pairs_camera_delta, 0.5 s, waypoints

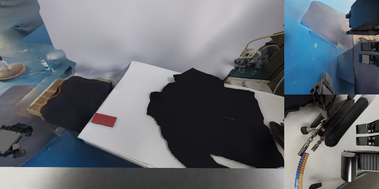R 848 209 702, 0 64 77, -95 23 -20, 67, tips -59 -54 144, -77 -131 143, -54 -150 141, -5 -90 64. L -625 258 703, -12 69 71, -41 -69 60, 85, tips -59 65 140, -76 159 130, -55 188 129, -11 105 32. Base. Camera 775, 0 -64 -77

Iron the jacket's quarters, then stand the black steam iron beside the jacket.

R: position x=-1 y=+19 z=+24 grip=+2 thumb thumb_x=+0 thumb_y=+0 thumb_z=+0 ring ring_x=+0 ring_y=+0 ring_z=+0 | L: position x=+0 y=+0 z=+0 grip=+1 thumb thumb_x=+0 thumb_y=+1 thumb_z=+0 index index_x=+0 index_y=+0 index_z=+0 middle middle_x=+0 middle_y=-1 middle_z=+0 ring ring_x=+0 ring_y=+0 ring_z=+0
